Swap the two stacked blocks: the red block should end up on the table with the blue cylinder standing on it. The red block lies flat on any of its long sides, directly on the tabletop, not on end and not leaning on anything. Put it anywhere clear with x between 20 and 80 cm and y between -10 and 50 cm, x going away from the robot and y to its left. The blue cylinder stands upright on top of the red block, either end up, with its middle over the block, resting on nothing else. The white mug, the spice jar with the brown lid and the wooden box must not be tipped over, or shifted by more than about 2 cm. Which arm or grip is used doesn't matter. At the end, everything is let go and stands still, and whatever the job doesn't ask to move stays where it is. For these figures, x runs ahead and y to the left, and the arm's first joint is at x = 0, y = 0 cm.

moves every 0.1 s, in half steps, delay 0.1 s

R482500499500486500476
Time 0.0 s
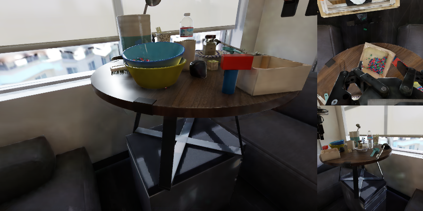C529 R573504341502600496411500454089e649431253

R462500499501470501476
R445500499501458501479
R434500502503452503489
R428498505501448501500
R428496508501448501500
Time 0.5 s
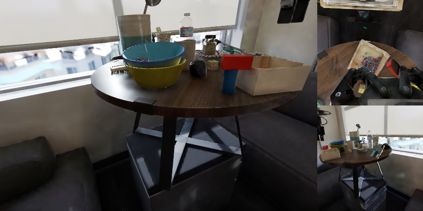C529 R567505339501600497421499438064e649430255

R427496509503446500500
R427496512504446501500
R427498512504446501500
R429500512504448501500
R449498515503462500500
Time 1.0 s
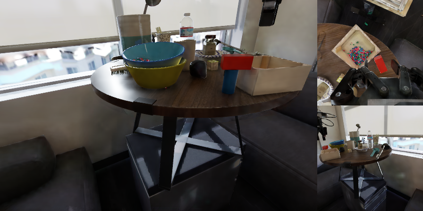C529 R553506338500600497447498415064e645427263

R455502515504464499500
R459504516504466499500
R459506513506466500500
R468502513506474500500
R473506513506478500500
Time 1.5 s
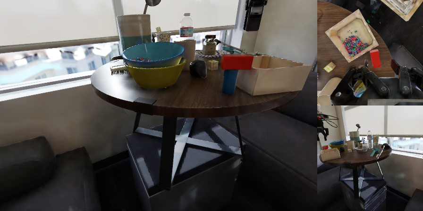C529 R546508338500600498465498407064e642426267

R479506513504480499500
R482508513503480500500
R482510513504480501500
R482510513504480501500
R483512512504480501500
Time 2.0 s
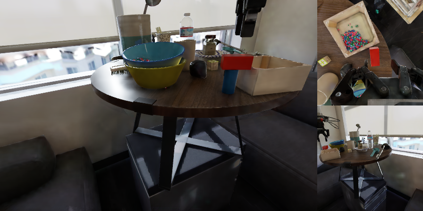C529 R544511339500600498474498403064e640425269

R489508511504484501500
R493504510506490500500
R497500511504494499500
R499498510504496499500
R499498510
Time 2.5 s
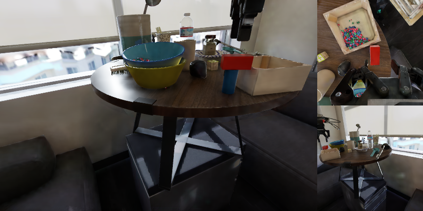C529 R543512339500600498479498402064e639425270

R499498510
R497498509
R496498507
R496498504
R497498503
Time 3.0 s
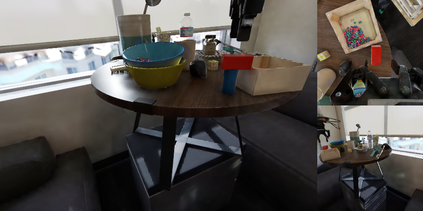C529 R543512340501600500481500402064e639425271

hold
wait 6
R503522500
R506538500
R507552501
R508546500
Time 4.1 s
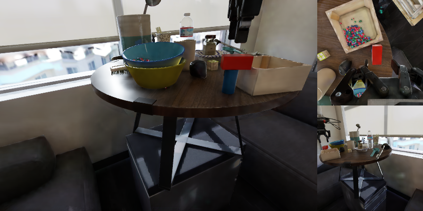C529 R542513340501600500481500402064e638425271

R510542498
R508534497
R508532497
R510530498
R510528498
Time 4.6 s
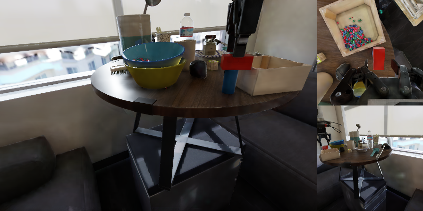C529 R543520340501600499481500402064e637425273

R508528500
R508526500
R508524500
R507518499
R507514499
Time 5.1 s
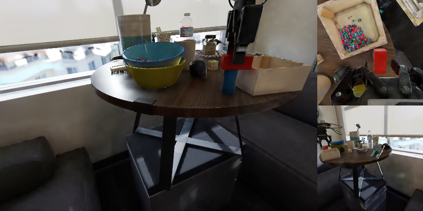C529 R543524341501600499481500402064e636425273

R507510499
R507508499
R507506499
R507506499
R507506499
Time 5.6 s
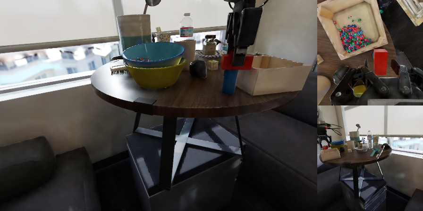C529 R543525341501600499481500402064e636425273

R507502499
R506500500
R504496499
R503494500
R503496500
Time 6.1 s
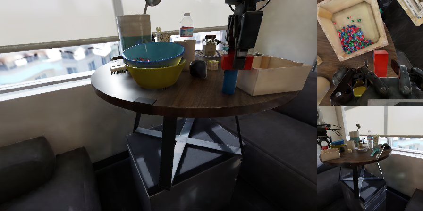C529 R544525340501600500481500402064e637425273

hold
hold
hold
hold
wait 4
R499500499500498500460
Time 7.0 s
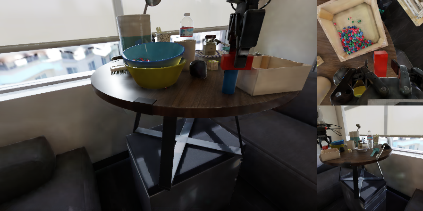C529 R544525340501600500480500402064e637425272

R499500499500498500460
R499500499500500500460
R499500499500500500460
R499500499500500500460
R499500499500500500470
